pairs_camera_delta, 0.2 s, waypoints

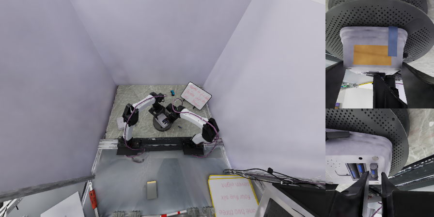R 48 126 914, -19 37 91, 65 75 -17, 17. L -25 71 941, 10 63 77, 74 -57 37, 84. Camera 972, 3 -50 -87

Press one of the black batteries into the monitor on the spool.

R: position x=+4 y=-10 z=-1 rotation rx=+2.4 ry=+0.7 rz=+0.2 grip=+1 | L: position x=-13 y=+12 z=+24 rotation rx=-0.7 ry=-4.7 rz=+2.7 grip=-41
